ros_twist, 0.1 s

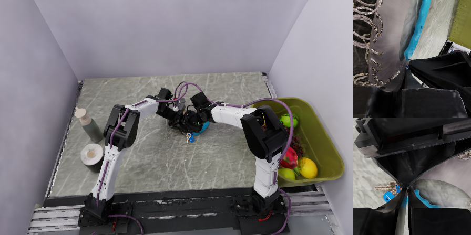R 361 -62 35, 22 51 -83, 90 -43 -2, 4. L 370 -45 29, -19 -81 -55, -15 -53 83, 2. Camera -141 19 881, 57 -2 -82, -6 -100 -2

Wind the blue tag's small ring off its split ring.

right_twist: {linear: {x: -0.009, y: -0.010, z: -0.009}, angular: {x: -0.11, y: -0.02, z: 0.01}}
right_gripper: {position: 0.000}
left_twist: {linear: {x: 0.007, y: 0.009, z: 0.009}, angular: {x: 0.00, y: 0.00, z: 0.00}}
left_gripper: {position: 0.000}
